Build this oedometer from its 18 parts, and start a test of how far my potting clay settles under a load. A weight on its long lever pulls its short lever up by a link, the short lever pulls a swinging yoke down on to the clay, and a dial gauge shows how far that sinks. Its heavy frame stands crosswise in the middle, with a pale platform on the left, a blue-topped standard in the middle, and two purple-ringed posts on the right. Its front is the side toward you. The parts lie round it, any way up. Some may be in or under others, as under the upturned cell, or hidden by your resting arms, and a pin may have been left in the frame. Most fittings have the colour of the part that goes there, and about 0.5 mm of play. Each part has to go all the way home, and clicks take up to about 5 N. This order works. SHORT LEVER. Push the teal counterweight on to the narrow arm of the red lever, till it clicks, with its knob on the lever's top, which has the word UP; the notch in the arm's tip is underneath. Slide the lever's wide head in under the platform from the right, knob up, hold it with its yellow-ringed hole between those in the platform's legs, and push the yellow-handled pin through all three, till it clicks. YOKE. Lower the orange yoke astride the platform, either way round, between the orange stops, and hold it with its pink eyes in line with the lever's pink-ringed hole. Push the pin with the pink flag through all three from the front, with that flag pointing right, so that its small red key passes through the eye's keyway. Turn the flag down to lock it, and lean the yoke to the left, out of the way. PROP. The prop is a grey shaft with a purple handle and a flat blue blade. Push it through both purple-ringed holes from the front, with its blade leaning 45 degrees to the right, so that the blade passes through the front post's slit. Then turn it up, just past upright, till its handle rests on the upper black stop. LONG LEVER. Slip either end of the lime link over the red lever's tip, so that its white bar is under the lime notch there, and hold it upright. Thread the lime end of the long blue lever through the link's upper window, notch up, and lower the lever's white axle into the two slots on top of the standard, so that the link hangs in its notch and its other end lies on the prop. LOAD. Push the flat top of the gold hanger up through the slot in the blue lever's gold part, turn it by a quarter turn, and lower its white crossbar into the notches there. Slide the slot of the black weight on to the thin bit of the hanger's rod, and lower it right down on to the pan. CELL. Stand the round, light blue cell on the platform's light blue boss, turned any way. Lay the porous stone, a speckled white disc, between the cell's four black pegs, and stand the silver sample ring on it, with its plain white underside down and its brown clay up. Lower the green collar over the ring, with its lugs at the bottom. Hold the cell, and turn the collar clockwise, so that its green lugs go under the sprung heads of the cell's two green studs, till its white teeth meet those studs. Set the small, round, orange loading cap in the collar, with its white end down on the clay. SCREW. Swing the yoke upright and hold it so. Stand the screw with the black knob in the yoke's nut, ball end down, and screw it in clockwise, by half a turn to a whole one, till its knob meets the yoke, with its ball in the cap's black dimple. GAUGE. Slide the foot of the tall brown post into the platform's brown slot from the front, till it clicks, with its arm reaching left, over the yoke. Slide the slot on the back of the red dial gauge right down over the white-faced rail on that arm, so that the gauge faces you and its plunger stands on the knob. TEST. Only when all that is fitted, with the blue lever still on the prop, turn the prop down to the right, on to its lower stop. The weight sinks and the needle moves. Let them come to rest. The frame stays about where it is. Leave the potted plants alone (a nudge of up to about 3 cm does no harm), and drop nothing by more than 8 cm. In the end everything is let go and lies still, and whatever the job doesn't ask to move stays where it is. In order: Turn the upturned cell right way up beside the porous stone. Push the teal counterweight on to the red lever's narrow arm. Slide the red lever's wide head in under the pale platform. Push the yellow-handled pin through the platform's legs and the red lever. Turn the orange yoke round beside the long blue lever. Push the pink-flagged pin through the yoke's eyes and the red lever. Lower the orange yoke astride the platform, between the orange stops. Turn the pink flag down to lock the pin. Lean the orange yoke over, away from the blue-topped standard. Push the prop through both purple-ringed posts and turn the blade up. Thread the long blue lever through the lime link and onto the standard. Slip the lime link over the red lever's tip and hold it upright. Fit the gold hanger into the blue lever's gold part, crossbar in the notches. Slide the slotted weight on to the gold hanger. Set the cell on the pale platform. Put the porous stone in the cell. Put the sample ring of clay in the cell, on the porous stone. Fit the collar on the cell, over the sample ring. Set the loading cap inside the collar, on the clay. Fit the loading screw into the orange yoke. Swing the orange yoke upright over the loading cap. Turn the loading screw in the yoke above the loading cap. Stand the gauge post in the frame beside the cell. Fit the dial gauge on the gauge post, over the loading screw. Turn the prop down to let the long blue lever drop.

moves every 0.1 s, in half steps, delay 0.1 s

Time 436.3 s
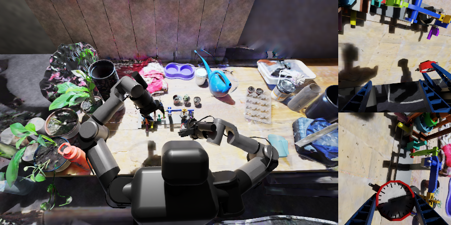C559 R524745371454577544474441577054e614710317 L490726376542590491587463533069e422679333

R384462489536454485490 L544514472468500490500
R388464488536458485490 L511506494491498498500
R431476492521474492490
R477492494506492499490
